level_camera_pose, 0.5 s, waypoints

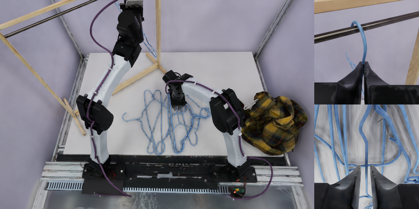R 77 920 497, -2 98 21, 100 0 9, 17. L -119 457 728, -12 -29 95, 99 8 15, 3. Camera 962, -3 87 49, 100 3 0
R519730374498598521600500509017 L470614432488471595599508515003

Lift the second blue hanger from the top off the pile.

R519730374498598520600500509010 L470614432488471595599508515021
